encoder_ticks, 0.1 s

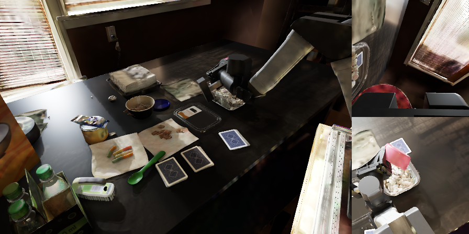R joints -15 124 62 60 26 -114, 247 499 177, 65 76 -4, -29 30 91, 7. Camera -493 193 480, 65 49 -59, 58 -81 -4
1877,3463,2755,2729,2339,755,7

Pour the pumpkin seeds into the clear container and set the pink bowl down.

1837,3407,2791,2550,2295,914,0
